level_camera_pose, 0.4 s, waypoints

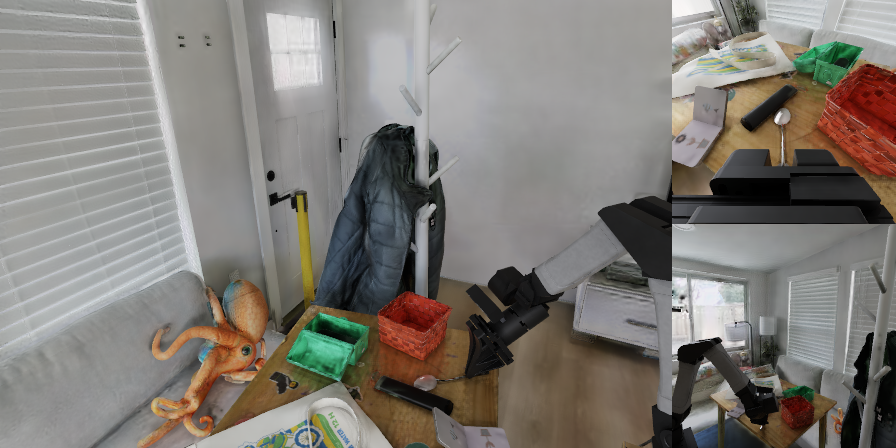R 248 611 661, -81 57 -13, -15 1 99, 4. Camera 623, -2 36 93, 100 6 0
R562653415419557487485501599004

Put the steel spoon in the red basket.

R562645415419558487485502599000
